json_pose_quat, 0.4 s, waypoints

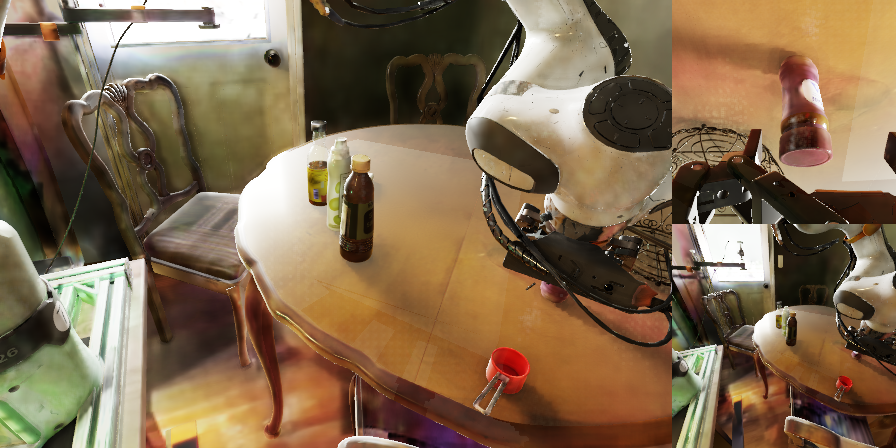R 729 -90 126, 51 34 -79, -53 85 2, 88. Camera 228 -396 483, 31 78 -55, 93 -37 1
{"arm": {"position": [0.729, -0.090, 0.126], "rotation": [0.311, -0.259, 0.909, 0.097], "gripper": 0.088}}

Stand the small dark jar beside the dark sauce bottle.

{"arm": {"position": [0.771, -0.073, 0.074], "rotation": [0.316, -0.259, 0.908, 0.090]}}
